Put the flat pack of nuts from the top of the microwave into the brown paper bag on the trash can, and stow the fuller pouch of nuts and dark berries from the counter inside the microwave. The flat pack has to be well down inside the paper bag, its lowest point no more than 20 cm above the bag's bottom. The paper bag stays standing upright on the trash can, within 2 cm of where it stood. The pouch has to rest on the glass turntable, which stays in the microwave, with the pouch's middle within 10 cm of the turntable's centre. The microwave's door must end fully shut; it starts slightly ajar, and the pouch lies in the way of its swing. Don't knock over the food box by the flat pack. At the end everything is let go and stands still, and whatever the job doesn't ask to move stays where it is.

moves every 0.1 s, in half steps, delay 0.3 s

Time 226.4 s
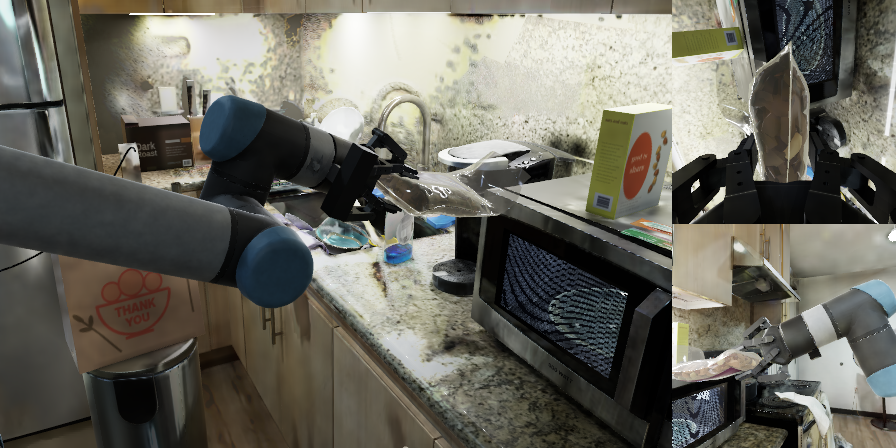C520 R529562439576541550456590493042

R542482524
R545486525
R546488527
R546488527
R543488526
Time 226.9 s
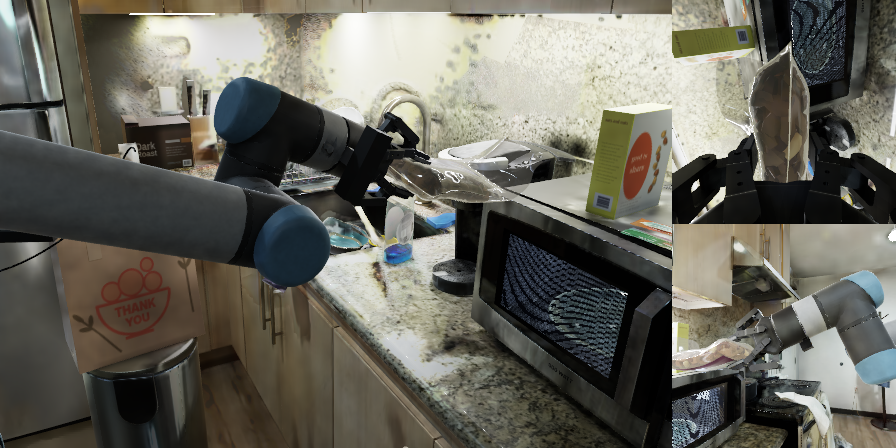C520 R533557441576541550457590493042

R543492526
R544496528
R544500528
R545502530
R545504530
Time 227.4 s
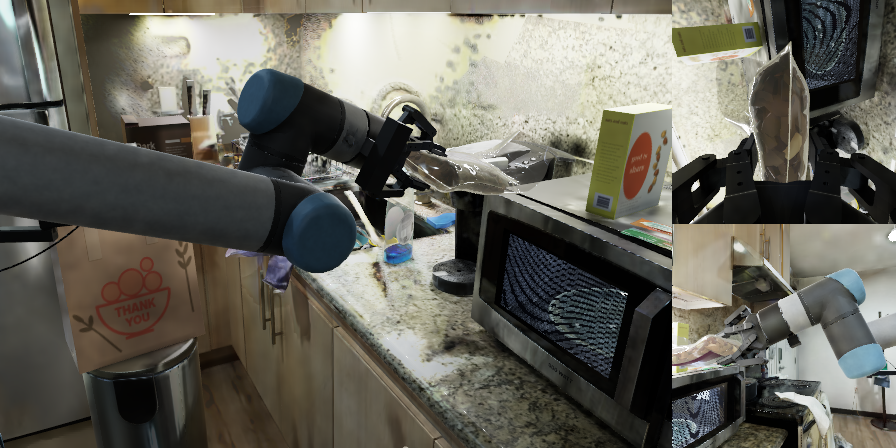C520 R540555444576541550457590493042

R545504530
R545506530
R545506530
R544506532
R544506532
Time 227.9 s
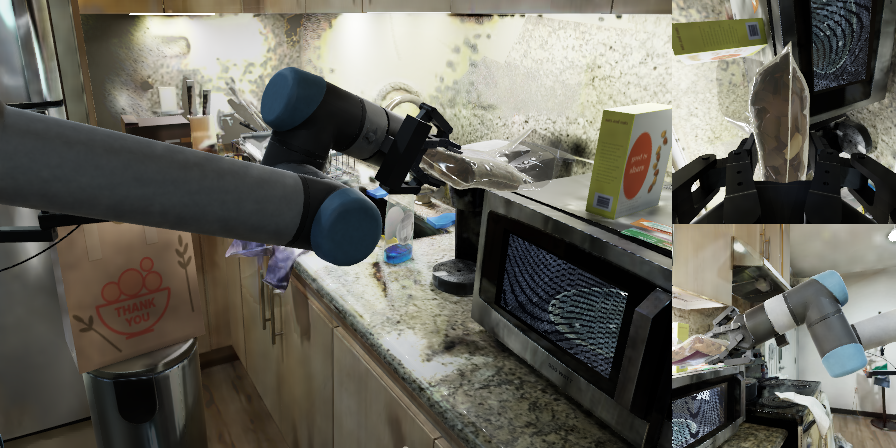C520 R546555448576541550457590493042

R544504532
R545504530
R545506530
R545506530
R545506530
